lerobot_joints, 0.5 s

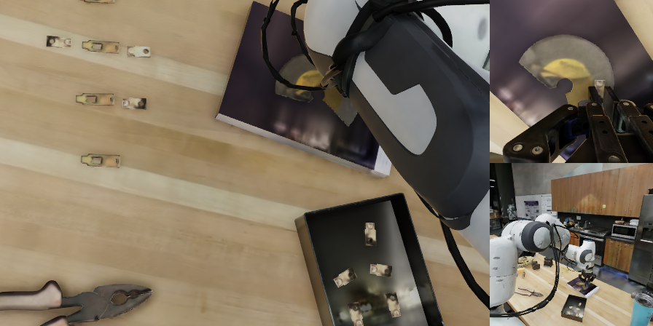R joints 2 15 -14 -115 5 130 134, 586 -119 35, 1 0 -100, 51 -86 1, 11. Camera 297 206 695, 27 -27 -92, -7 -96 26
{"j1.pos": 2.4, "j2.pos": 14.8, "j3.pos": -14.4, "j4.pos": -115.1, "j5.pos": 5.4, "j6.pos": 130.0, "j7.pos": 134.1, "grip.pos": 13}

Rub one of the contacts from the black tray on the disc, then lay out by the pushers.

{"j1.pos": 3.1, "j2.pos": 14.5, "j3.pos": -15.5, "j4.pos": -116.0, "j5.pos": 5.9, "j6.pos": 129.9, "j7.pos": 141.1, "grip.pos": 0}
